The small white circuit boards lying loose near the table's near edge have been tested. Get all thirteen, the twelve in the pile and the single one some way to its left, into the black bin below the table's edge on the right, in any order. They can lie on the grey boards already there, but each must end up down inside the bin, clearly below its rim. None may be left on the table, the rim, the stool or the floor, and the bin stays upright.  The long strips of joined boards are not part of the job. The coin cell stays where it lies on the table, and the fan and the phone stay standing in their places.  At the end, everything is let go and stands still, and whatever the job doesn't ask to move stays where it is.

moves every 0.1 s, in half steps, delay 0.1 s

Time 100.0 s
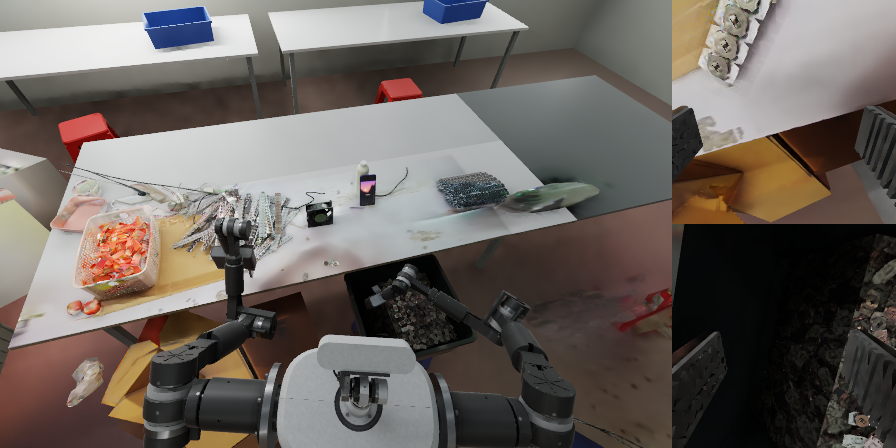C551 R541823402479594527586505551059e634757348 L410773407501600498600499493080e420768357

R405438483506464506500
R404436484506464506500
R406436484508466505500
R405436483506466506500
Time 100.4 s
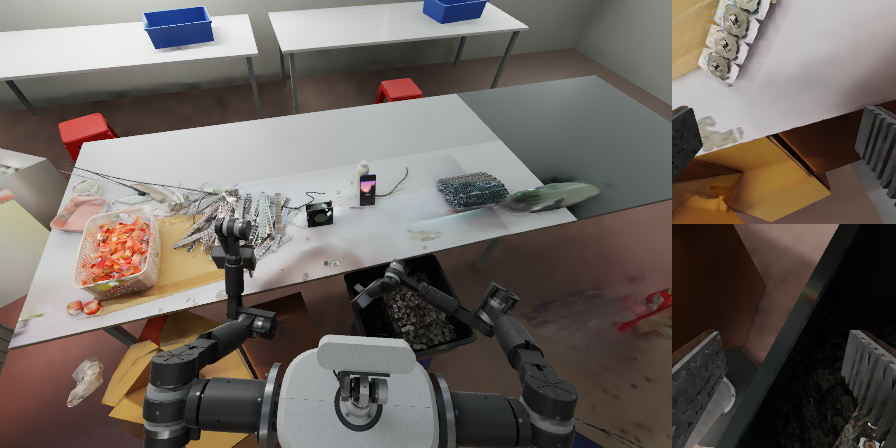C551 R521810398469592524569505572059e625753353 L410773407501600498600499493080e420768357

R404436484507464508500
R408436488509464506500
R410434503506466506500
R413434518506470506500
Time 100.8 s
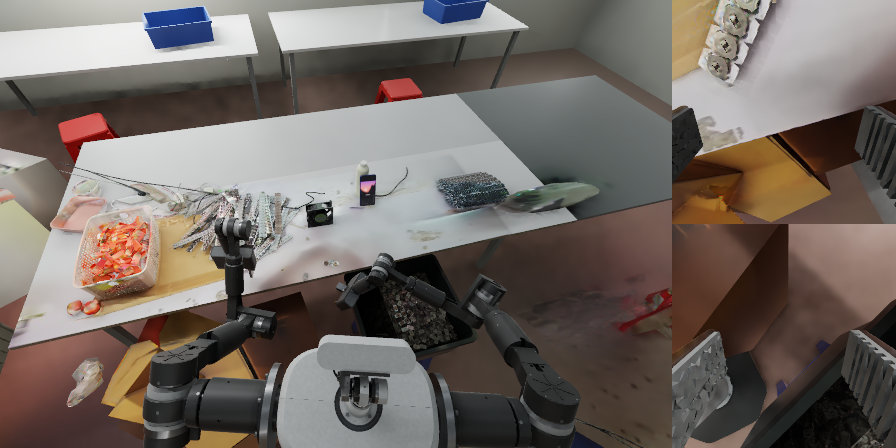C551 R502797396459590518546503589059e613746358 L410773407501600498600499493080e420768357

R416432539505474504500
R422434552505476504500
R427436561505478504500
R432438562503480505500
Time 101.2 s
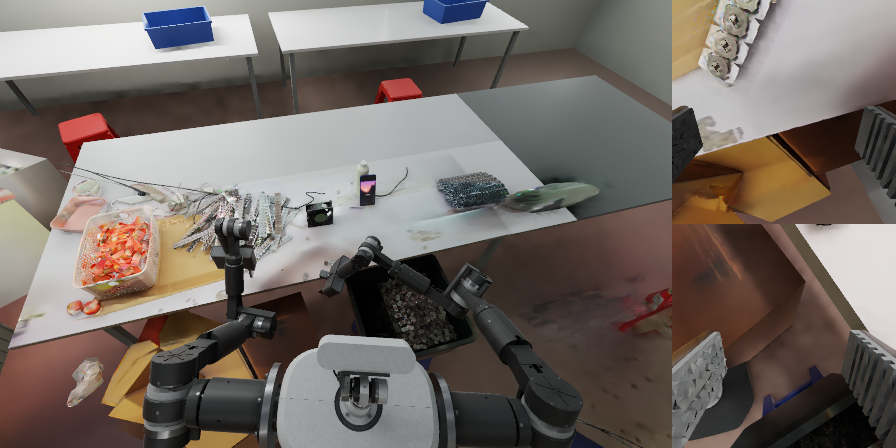C551 R486784406454588513528501596059e598737362 L410773407501600498600499493080e420768357

R444450550502484503500
R454460540501488502500
R475478520
R492490502
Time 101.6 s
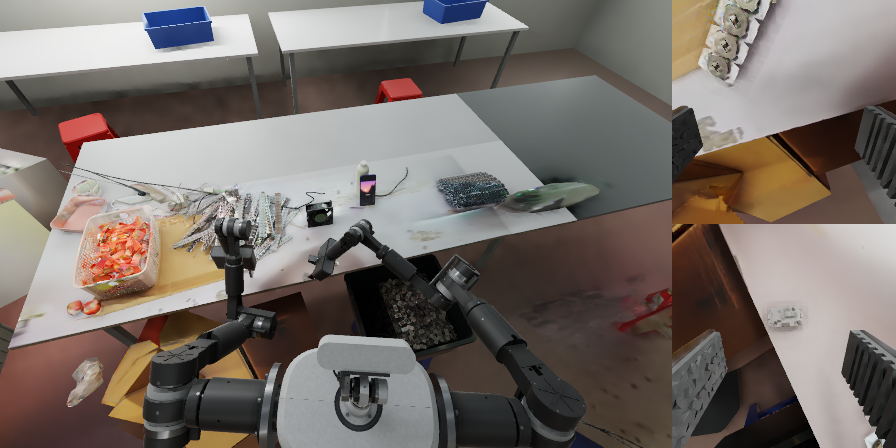C551 R477776415451587509518500598059e586728364 L410773407501600498600499493080e420768357

hold
hold
hold
R547510532500510500500e538512505
R642526584500530500500e607530510
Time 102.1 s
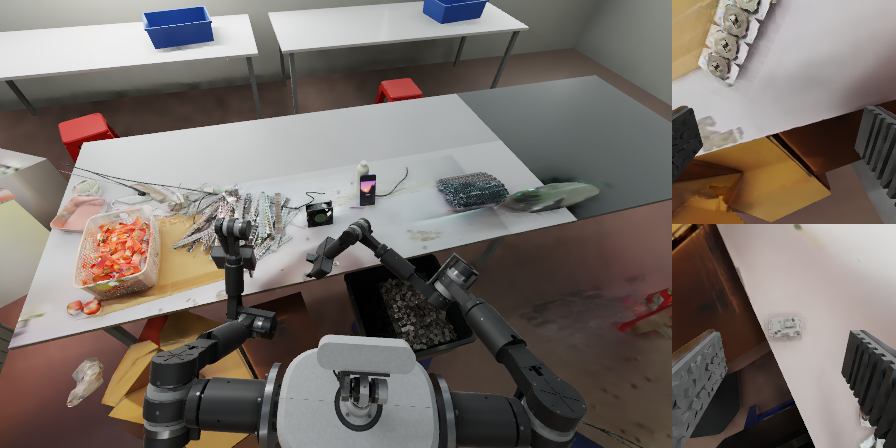C551 R479775416450586510520500598059e590729364 L410773407501600498600499493080e420768357

R670530591500534500500e624532507
R593518546500516500500e568516501
R529508513
hold
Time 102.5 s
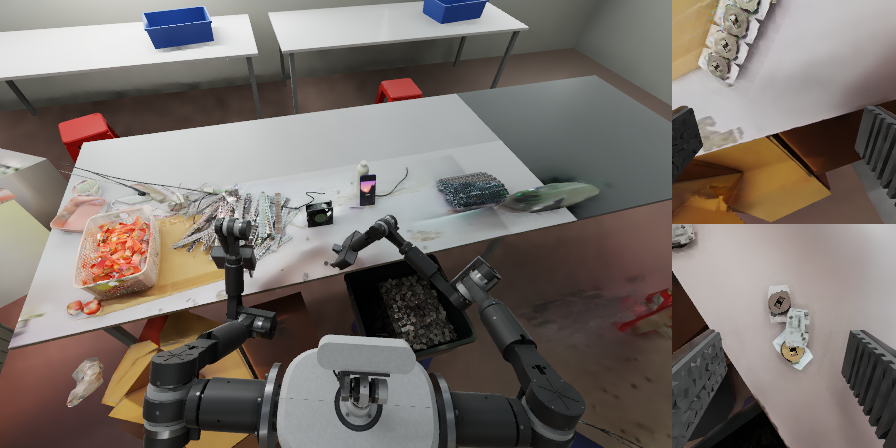C551 R502780428453587517535500594059e603732365 L410773407501600498600499493080e420768357

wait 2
R491508505500500500495
R486516511500500500495
R483518510499500498490
R483518510499500498490
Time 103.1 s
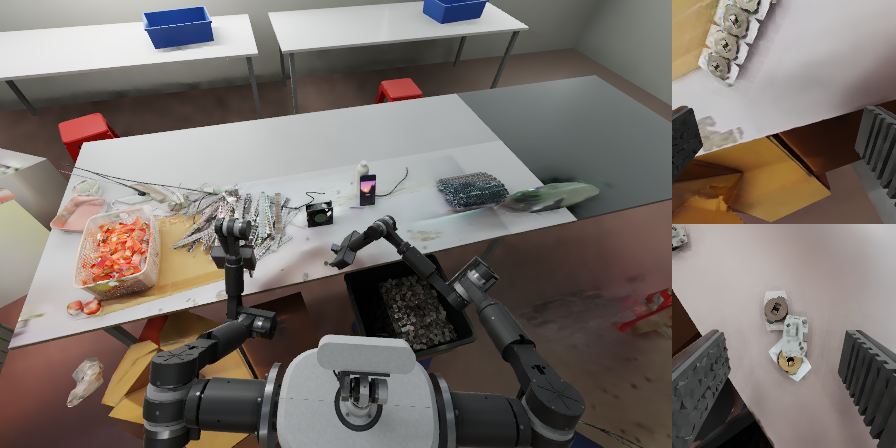C551 R500783430453587517535500594050e600732365 L410773407501600498600499493080e420768357

R480518510500500500490
R480518510500502500490
R483516510500500500490
R489516505500500500493
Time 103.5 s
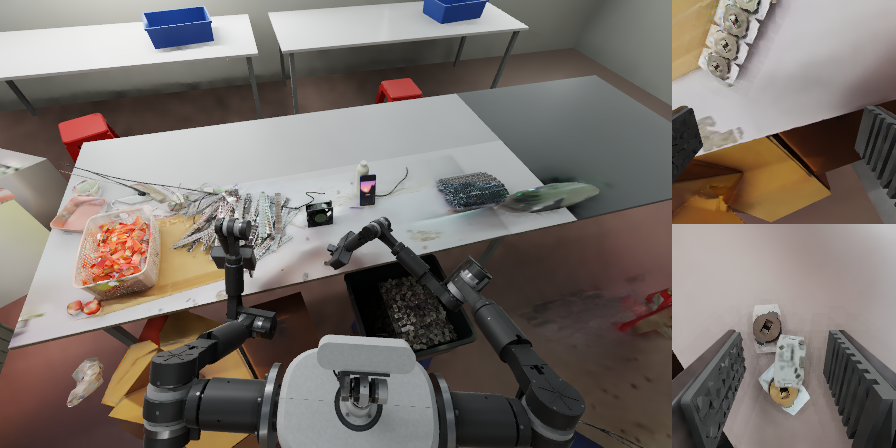C551 R496787433454587518535500594036e596732365 L410773407501600498600499493080e420768357

R497520499
R499518498
R500512500
R500506500500500500495
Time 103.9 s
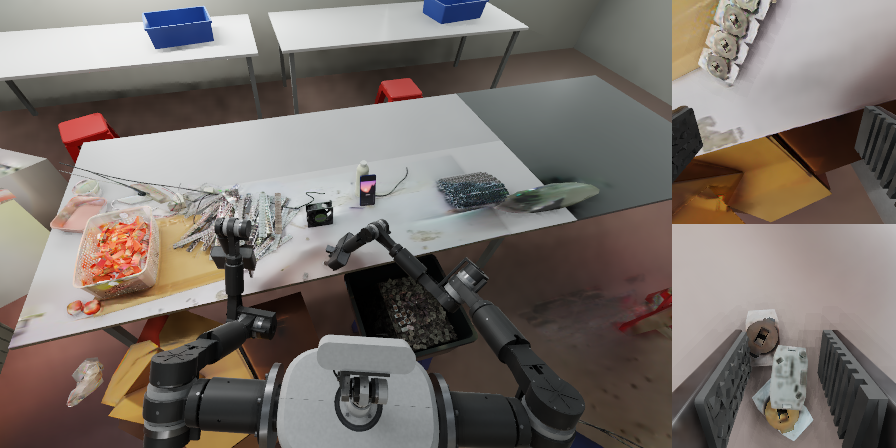C551 R495789433453587518536500593034e594733364 L410773407501600498600499493080e420768357

R502502499500500500495
R502500499500500500490
R500500500500500500490
R500500500500500500490
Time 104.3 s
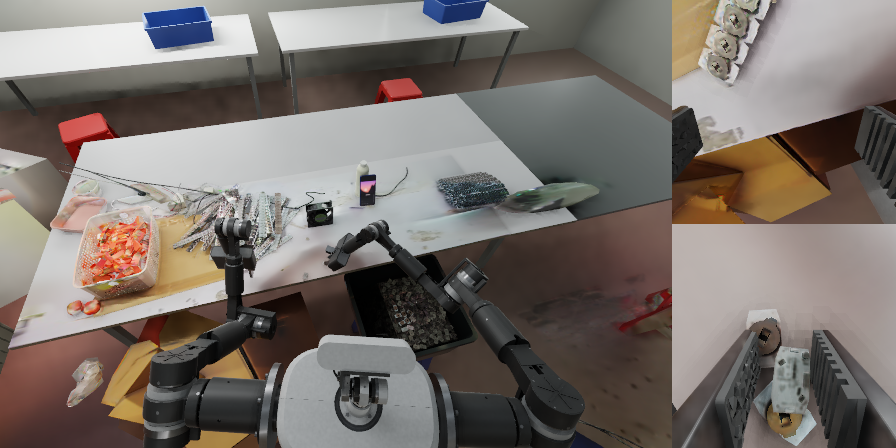C551 R495789433453587518536500593023e594733364 L410773407501600498600499493080e420768357

R500500500500500500490
R501500502500500500491
R500500500500500500492
R500500500500500500495
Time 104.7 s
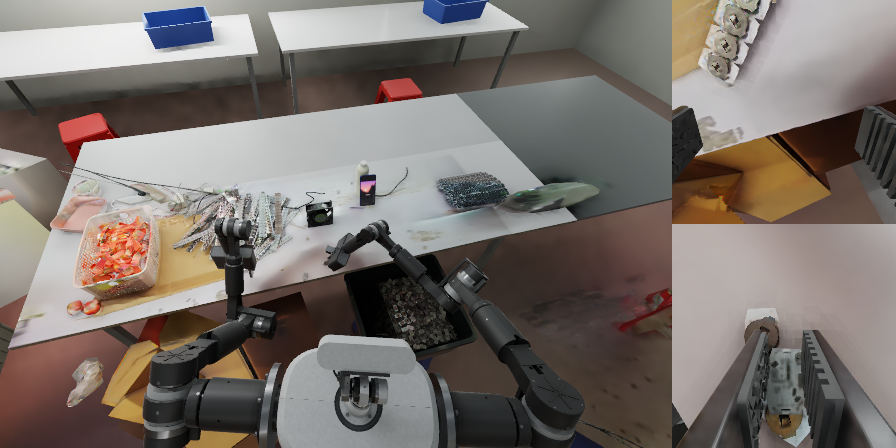C551 R495789433453587518536500593016e594733364 L410773407501600498600499493080e420768357

R500500500500500500495
R500490500500500500505
R500480500
R513470499
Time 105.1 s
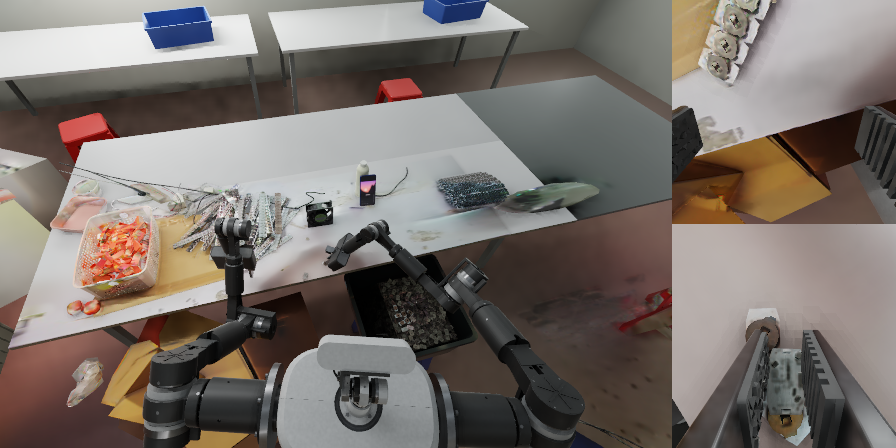C551 R495788432453587518536500593016e596732364 L410773407501600498600499493080e420768357

R525462499
R548454499
R566450497
R545472501
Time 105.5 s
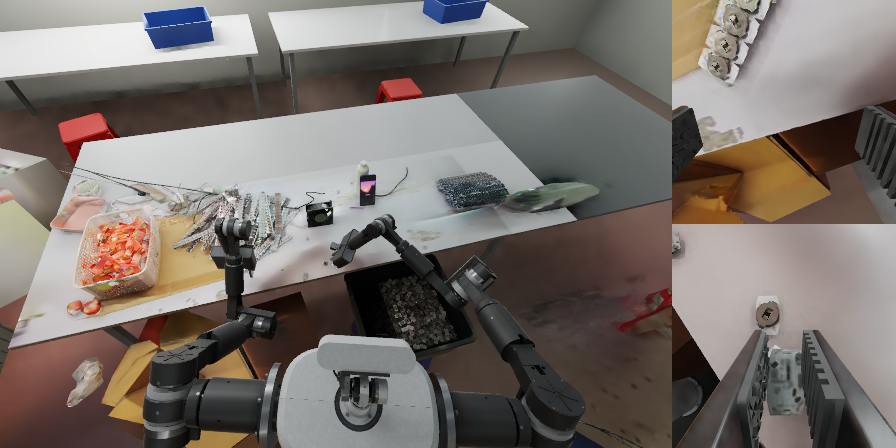C551 R503779431453587517535500594016e601731365 L410773407501600498600499493080e420768357

R516492504
hold
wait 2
R515502502e513504499
R557506505500508500500e549512496
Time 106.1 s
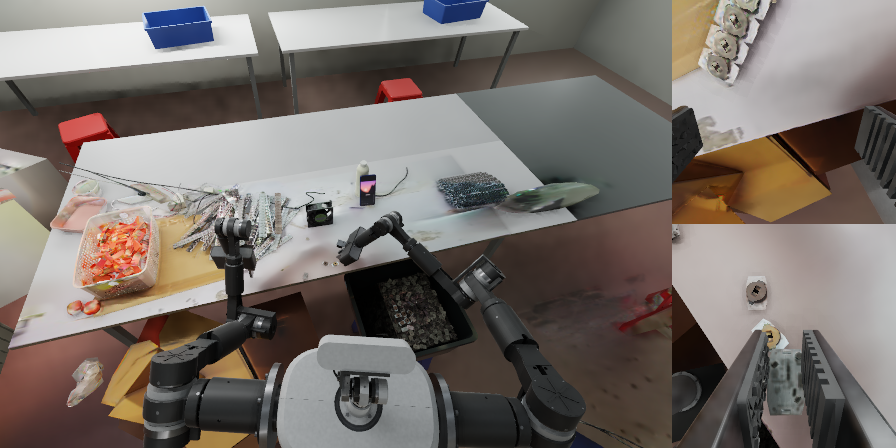C551 R506777432453587518535500594016e610731365 L410773407501600498600499493080e420768357

R609510506498518501500e596520489
R654518500497524499500e634524477
R684522487497528495500e657524461
R695524466498528492500e666518446
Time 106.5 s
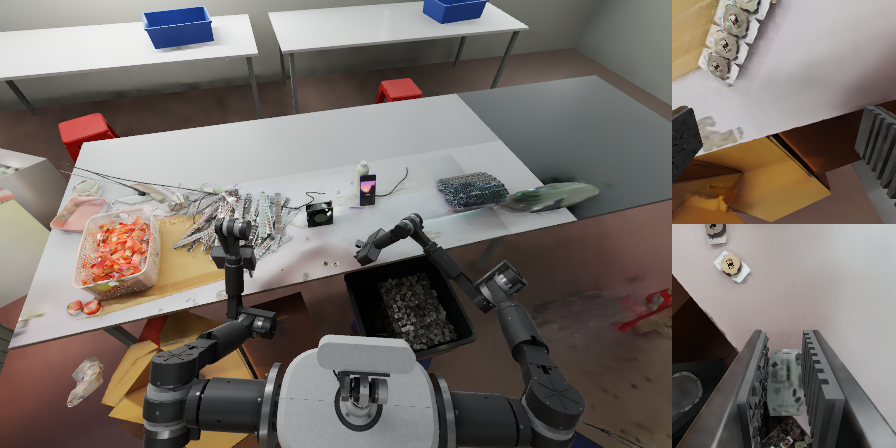C551 R534779431457587524550501586016e631735361 L410773407501600498600499493080e420768357

R685524451499526494500e659510434
R662524439498522492500e639502432
R627520444498516492500e605496441
R580512466497510495500e565494461
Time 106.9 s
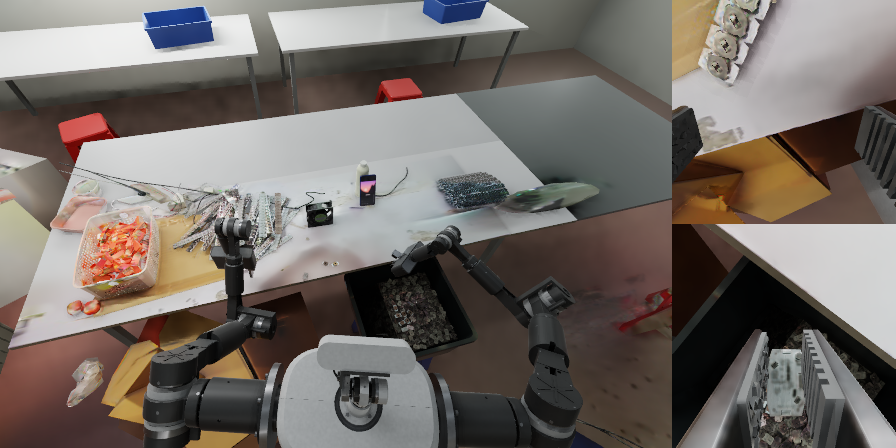C551 R567783419465589528564500577016e657736350 L410773407501600498600499493080e420768357

R534506486e527496483
R508502498
hold
hold
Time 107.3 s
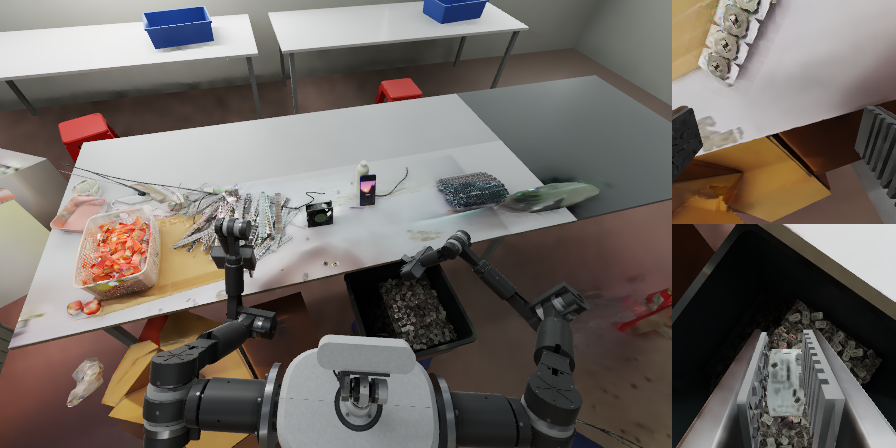C551 R570784417467590528565500576016e663738346 L410773407501600498600499493080e420768357

hold
R511538503497510499500e502514492
R543636505488530496500e500548472
R581744486479548489500e498580450
R603798447476552484500e496594435
R564686447485528490500e499558456
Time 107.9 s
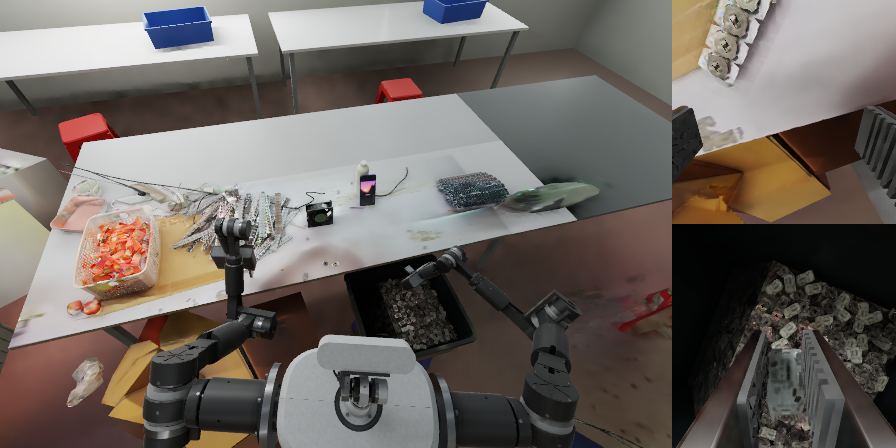C551 R586826416482595527586502551016e662747340 L410773407501600498600499493080e420768357

R556648438488520491500e498546462
R558636449491522489500e495542465
R529576459491508494500e498524480
R503514489
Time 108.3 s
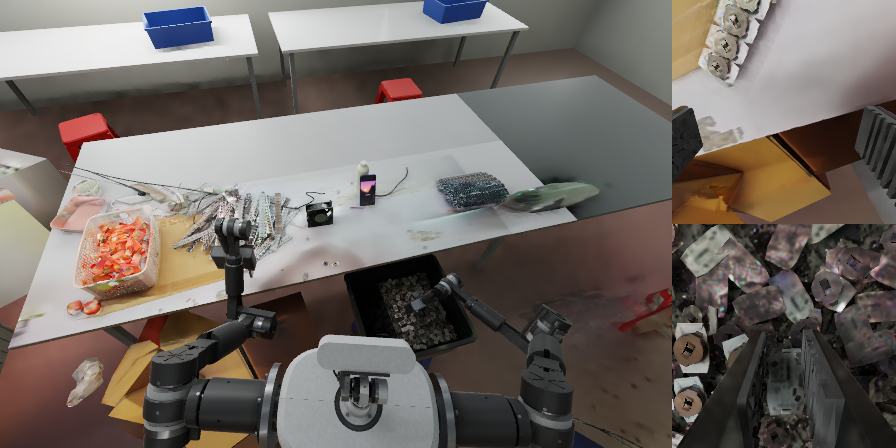C551 R595851406490597522591500541016e662756332 L410773407501600498600499493080e420768357

hold
hold
hold
R500500500500500500514
R500500500500500500512
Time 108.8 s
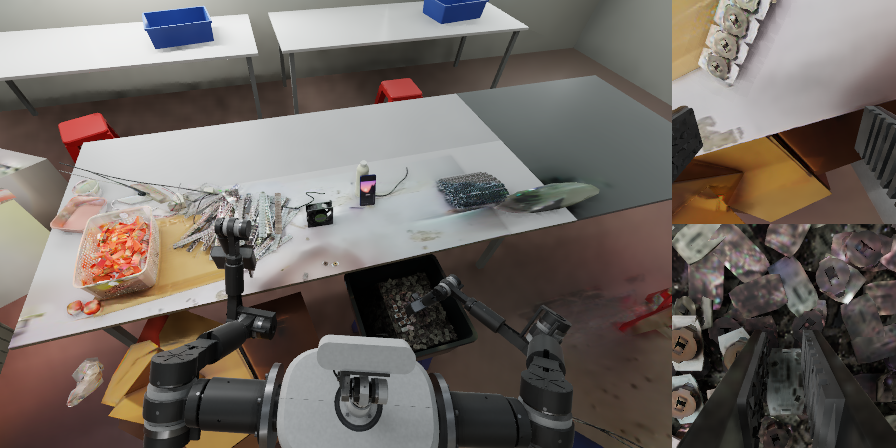C551 R595851406490597522591500541024e662757332 L410773407501600498600499493080e420768357

hold
hold
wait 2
R496478500
R489452502
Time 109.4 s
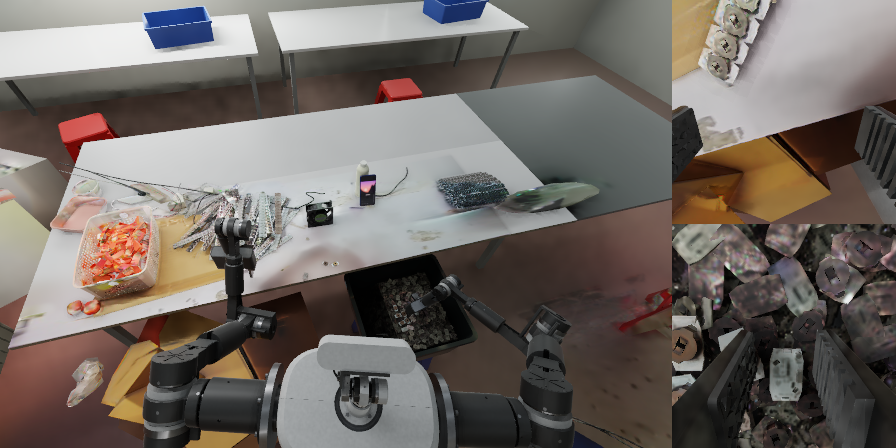C551 R594849405490597521591500542029e662756333 L410773407501600498600499493080e420768357

R461438505504494502516
R439434507506486506516
R424434506506484506505
R418434508508486505500
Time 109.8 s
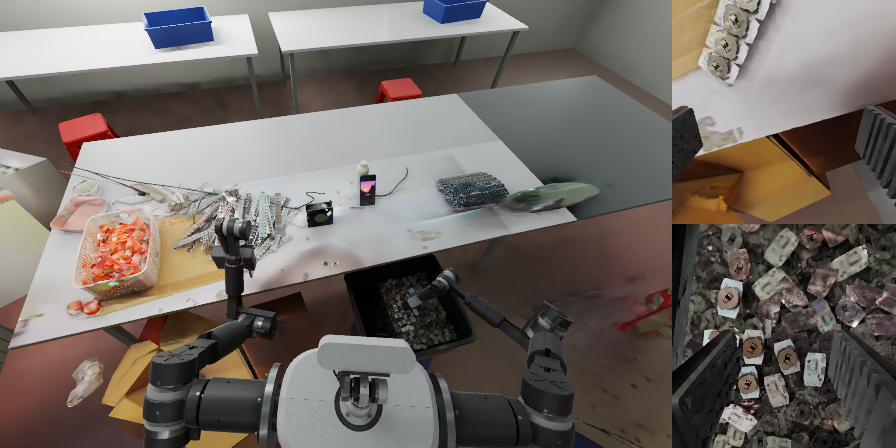C551 R584836406485596523588502548045e660753336 L410773407501600498600499493080e420768357

R414434505508484505500
R414434505506484506500
R414434505506484506500
R414434505506484506500
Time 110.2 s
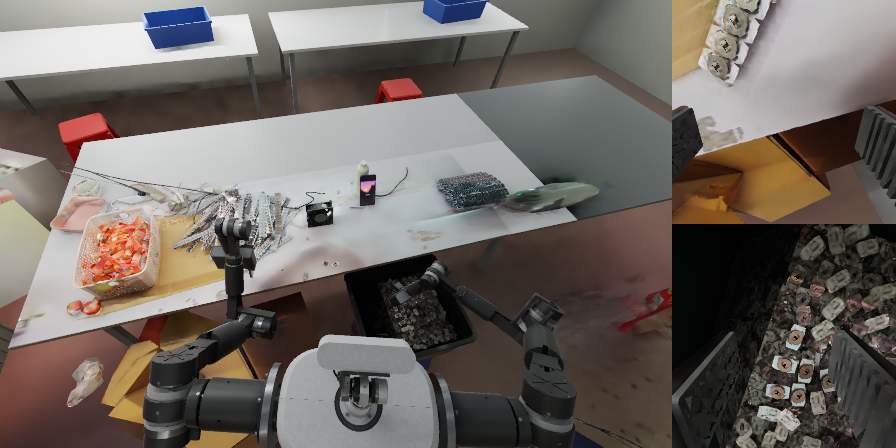C551 R566822407479594526582502558045e654751343 L410773407501600498600499493080e420768357

R413430506506484506500
R413432506508484505500
R413430506508484505500
R413432506506484506500
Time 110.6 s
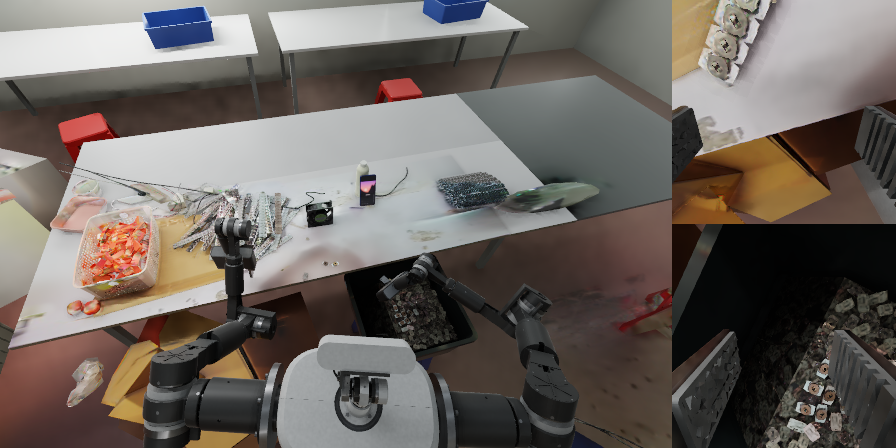C551 R549809408473593527574502567045e645748350 L410773407501600498600499493080e420768357

R413432506506484506500
R412432505506484506500
R413432511506482506500
R415432519506482506500
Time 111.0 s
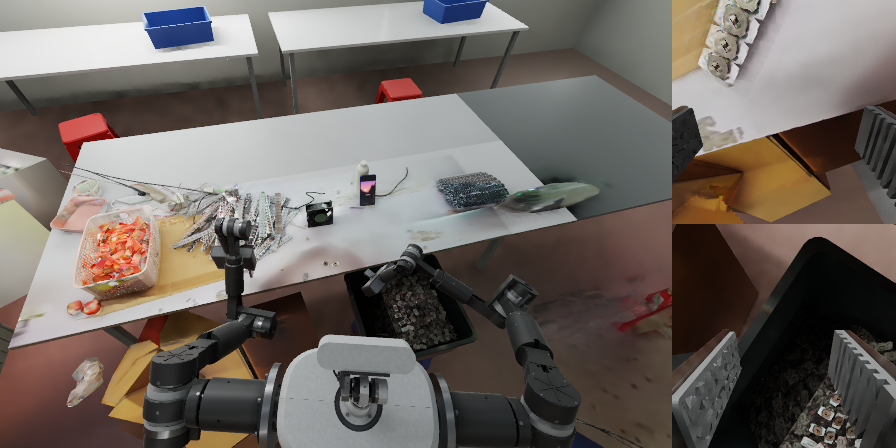C551 R531795409466590527565502576045e633743357 L410773407501600498600499493080e420768357

R420432530506486506500
R423434539506486506500
R429438548505486504500
R435442556505488504500
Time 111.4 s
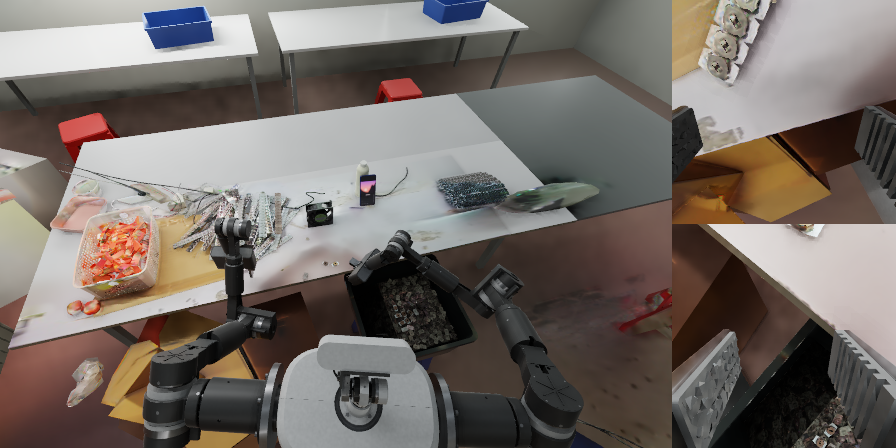C551 R516782417460588526556501583045e621737362 L410773407501600498600499493080e420768357

R447454548505490504500
R459464537504492502500
R478480518
R491492505
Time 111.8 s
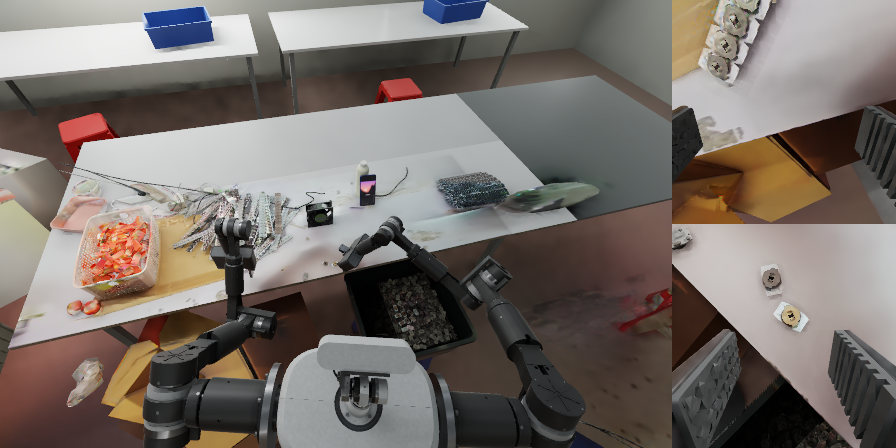C551 R507774425457587526551500586045e612732366 L410773407501600498600499493080e420768357

hold
hold
R483506506e483502499
R449522519e443502499
R422536522e415502495
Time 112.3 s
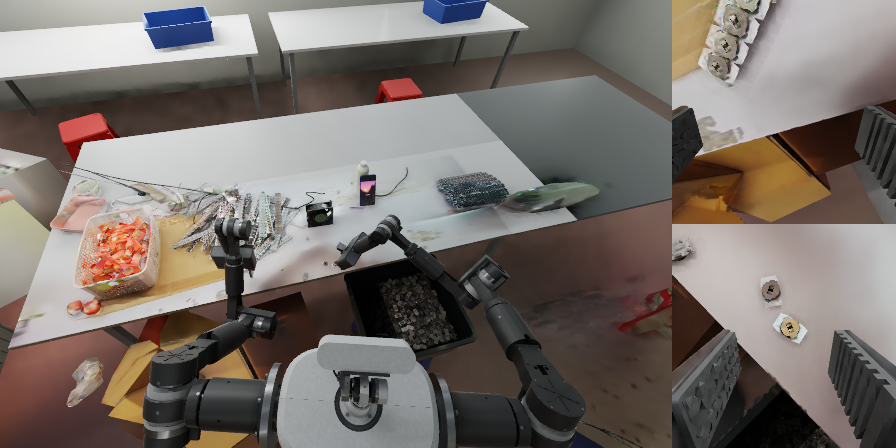C551 R503776428457587526551499586045e607731366 L410773407501600498600499493080e420768357

R434532510e429502494
R466512497e467500496
R489502497
hold
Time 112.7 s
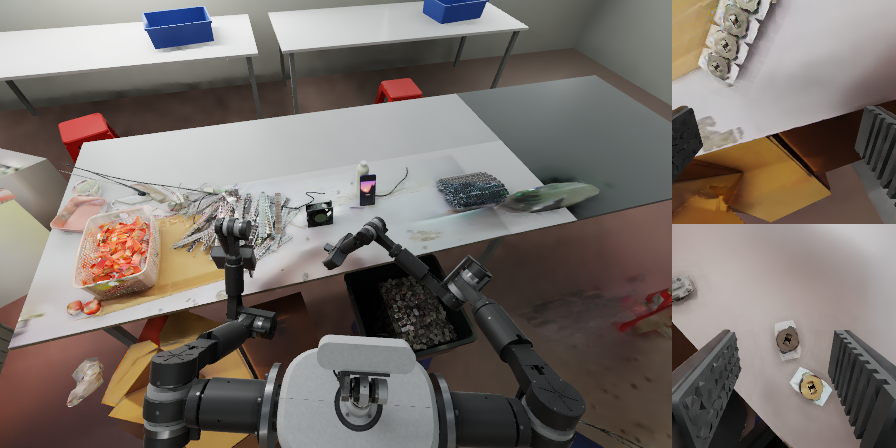C551 R494780429457587526551500586045e597731365 L410773407501600498600499493080e420768357

hold
hold
R494510501500500500495
R489520505500500500495
R486524504498500501490
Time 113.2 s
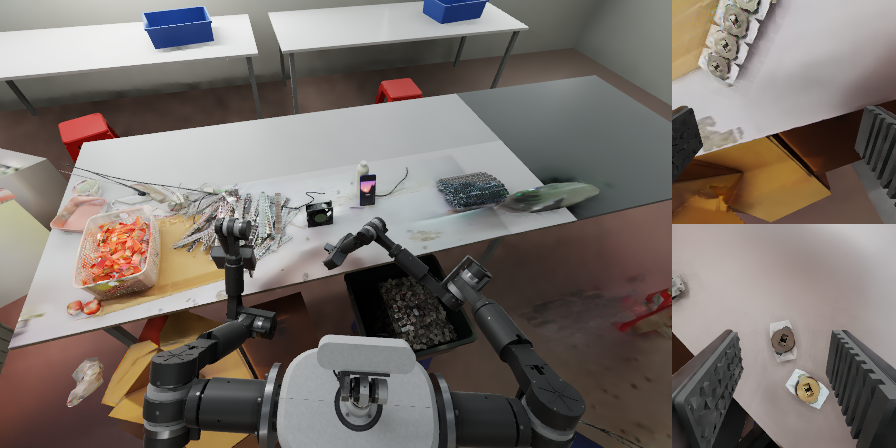C551 R493782430457586526551500586041e596731365 L410773407501600498600499493080e420768357

R484524505498500501490
R484524505499500498494
R484522505
R489520502
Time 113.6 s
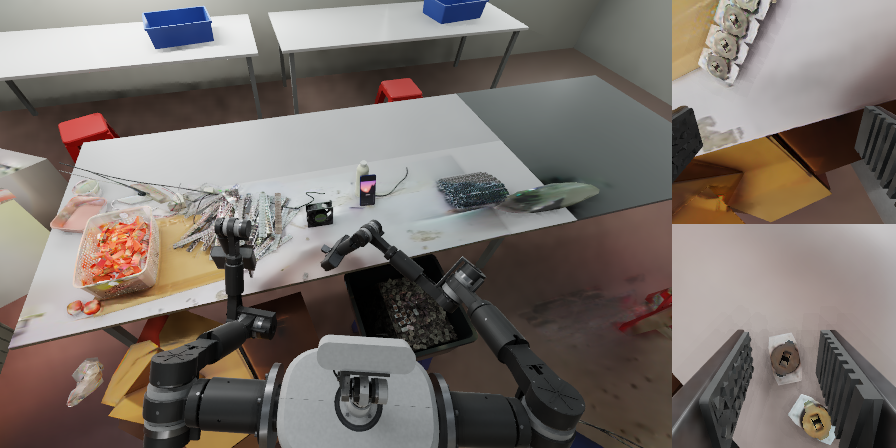C551 R490787431457587525551500586032e592732364 L410773407501600498600499493080e420768357

R497520499
R499518498
R501512497
R500506500500500500495
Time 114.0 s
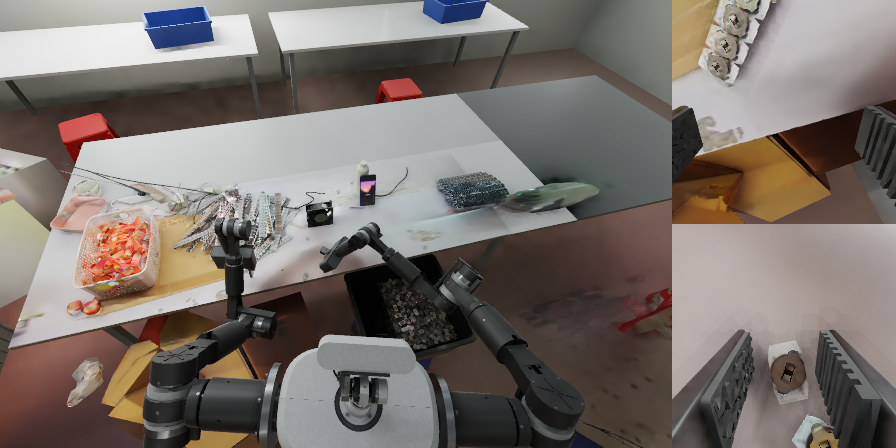C551 R489790431457587525551501586031e590733363 L410773407501600498600499493080e420768357

R500502500500500500495
R500500500500500500490
R500500500500500500490
R499502498498500501490
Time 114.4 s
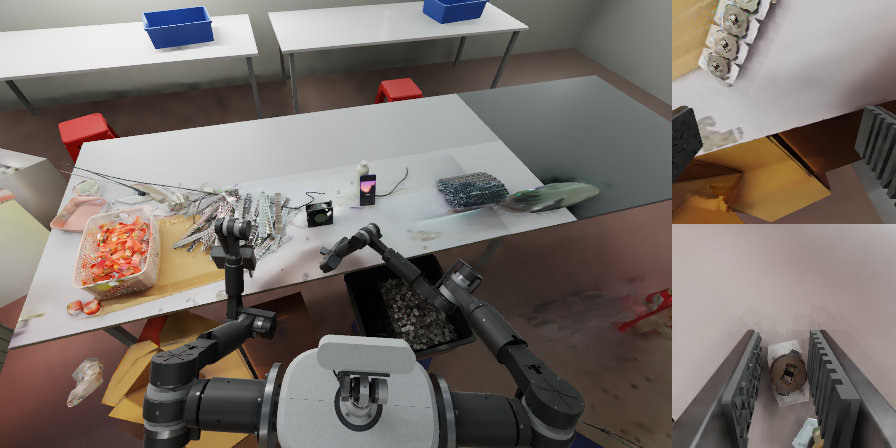C551 R489790432457587525551500586020e590733363 L410773407501600498600499493080e420768357

R500500500500500500491
R500500500500500500492
R500500500500500500495
R500500500500500500495
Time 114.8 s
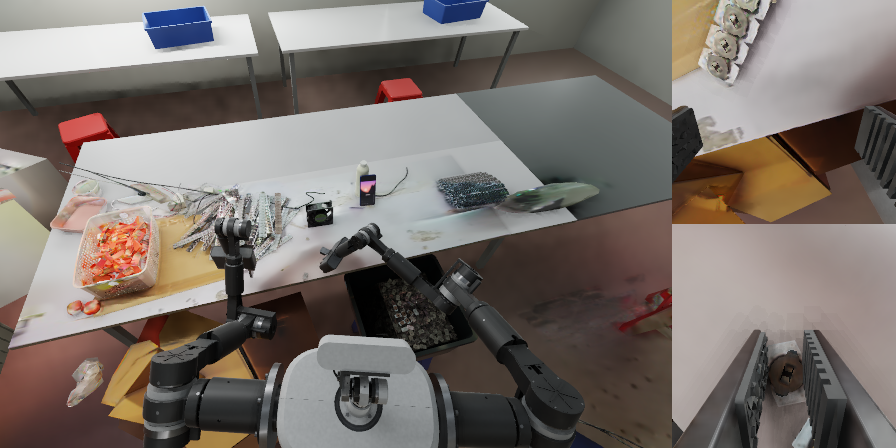C551 R489790432457587525551500586017e590733363 L410773407501600498600499493080e420768357

R500490500500500500505
R500480500
R513470499
R525462499
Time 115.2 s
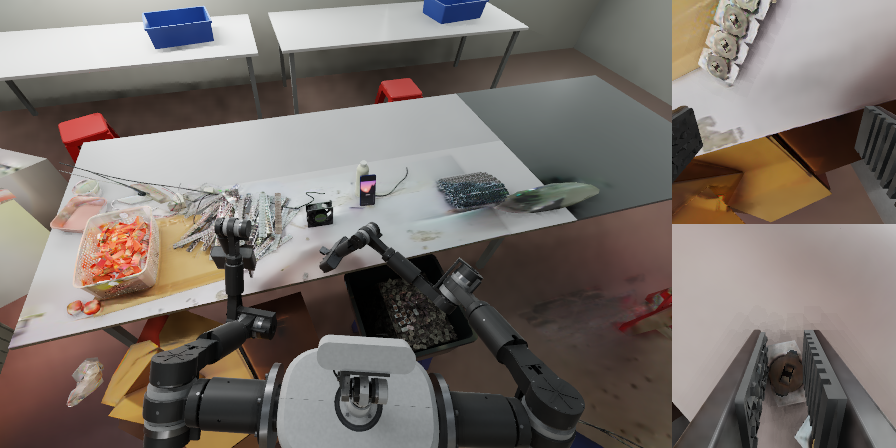C551 R489787430457587525551501586017e593733364 L410773407501600498600499493080e420768357

R548454499
R566448497
R545468501
R515492505
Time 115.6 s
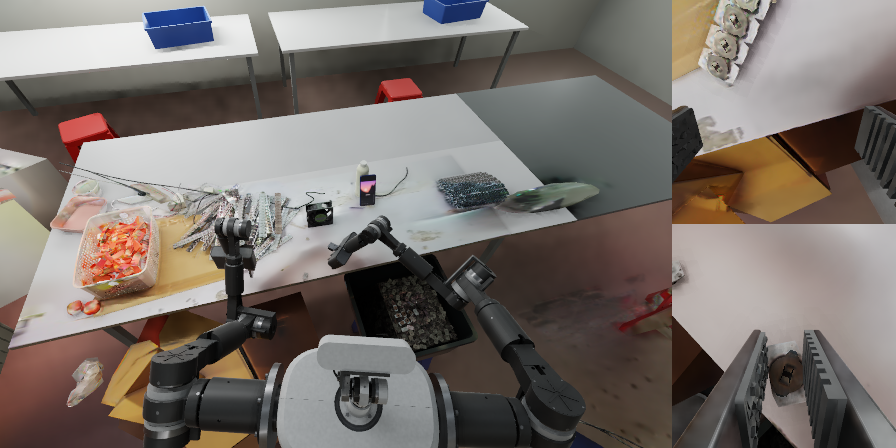C551 R500778430457587525551500586017e601731365 L410773407501600498600499493080e420768357

hold
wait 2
R519502505498504501500e516504500
R570508511497516499500e557514498
R634514517496530498500e606522490
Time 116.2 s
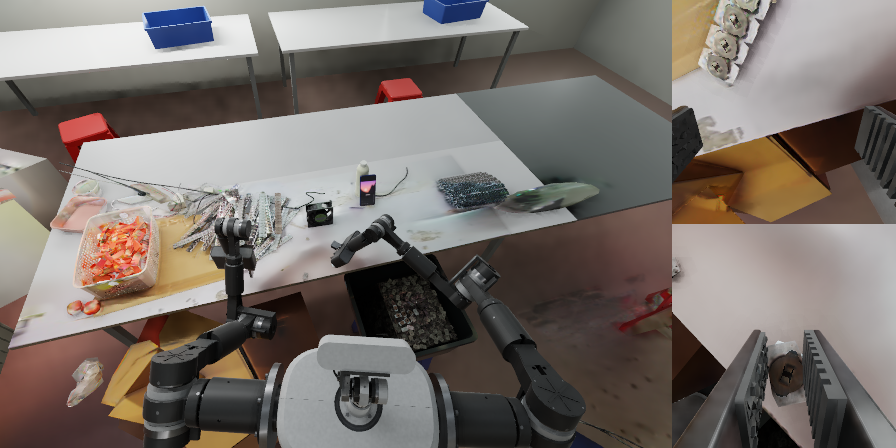C551 R505778431458587526555502583017e610732365 L410773407501600498600499493080e420768357

R688522513496538498500e648528478
R714526499497544495500e668524464
R724526479496544493500e670516448
R705520467499540494500e654508442
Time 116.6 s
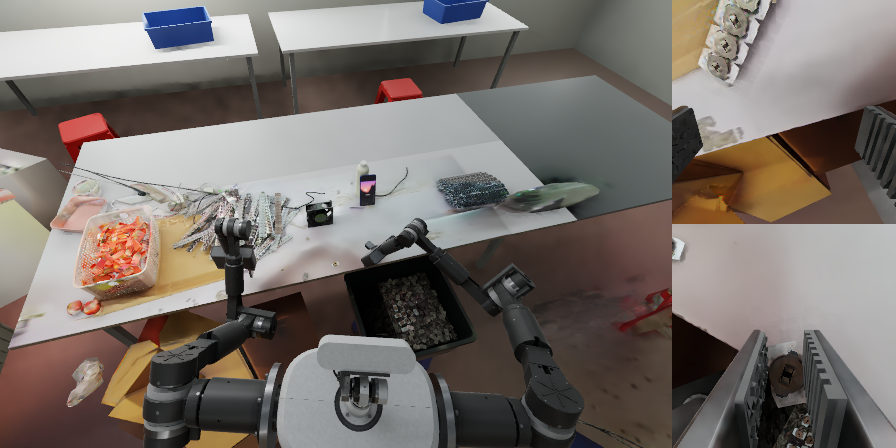C551 R546782430470589535578502562017e636736359 L410773407501600498600499493080e420768357

R661514465499532494500e621502445
R604510475499518494500e573496463
R543504490501508497500e530498484
R511502498
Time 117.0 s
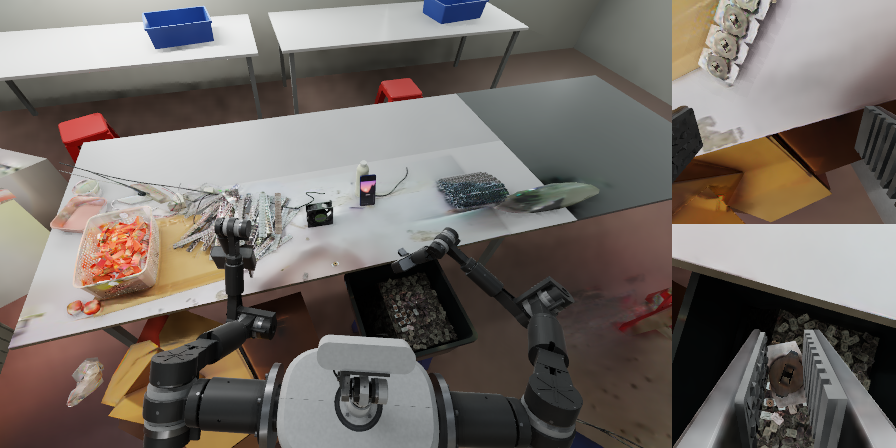C551 R569784425479590538587500549017e655737351 L410773407501600498600499493080e420768357

hold
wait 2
R512542488496500498500e509514488
R545646454490502495500e529550452
R584754395480502491500e551582411
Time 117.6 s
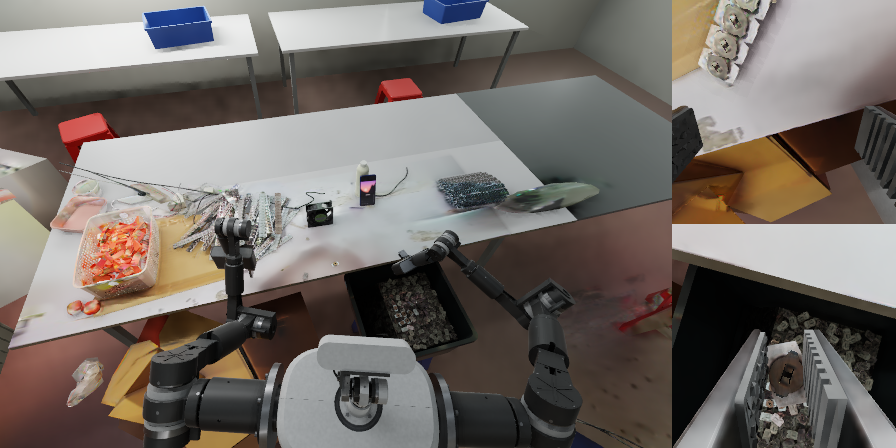C551 R571796422479590537588500548017e658741347 L410773407501600498600499493080e420768357

R565684414483502491500e538558435
R569682386482500490500e535550430
R581716348482498490500e545558408
R572678353480498491500e536544420
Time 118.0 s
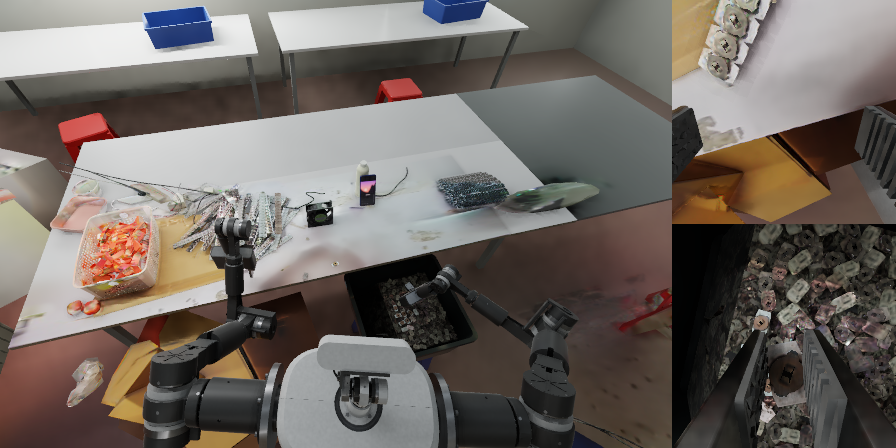C551 R588841397486596525587500548017e665752333 L410773407501600498600499493080e420768357

R533576426491498496500e516518465
R507516481
hold
hold
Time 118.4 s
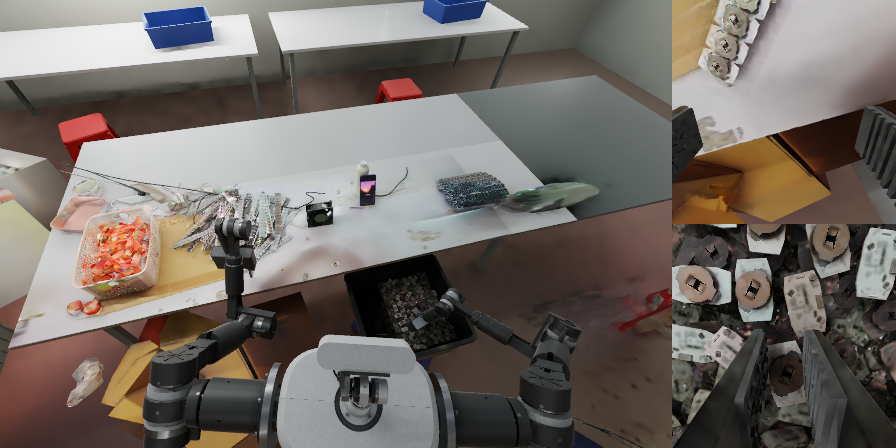C551 R592851388488597521587500549017e669756325 L410773407501600498600499493080e420768357

hold
R501500502500500500514
R501500502500500500512
hold
hold
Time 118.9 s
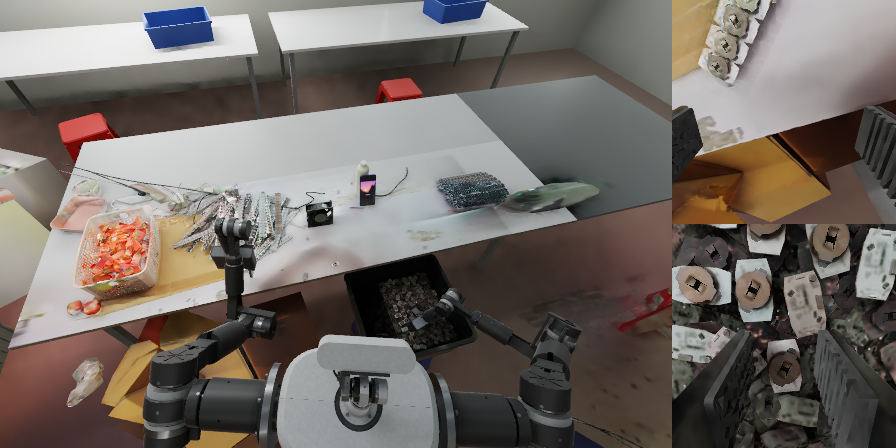C551 R592851388488597521587500549030e669756325 L410773407501600498600499493080e420768357

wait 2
R494476501
R488452500
R457440510504500502515
R430438516507498503515
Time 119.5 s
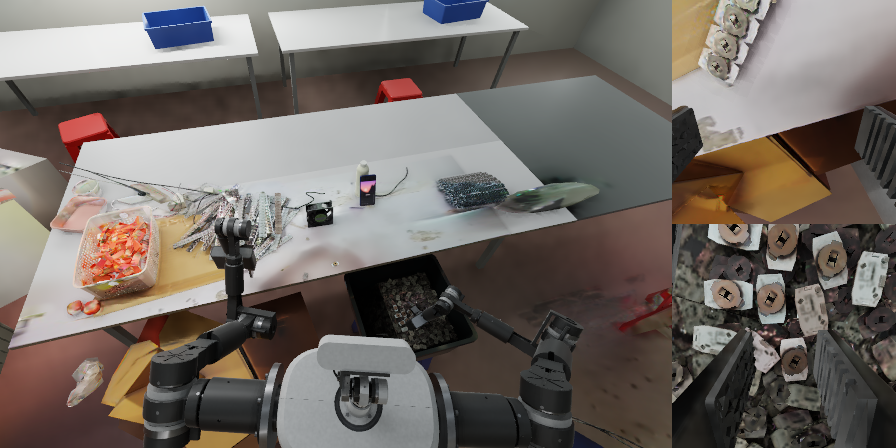C551 R589843388488597521587500549040e668755328 L410773407501600498600499493080e420768357

R413438518508496505500
R406438519508496505500
R405438518508496505500
R403438517508496505500
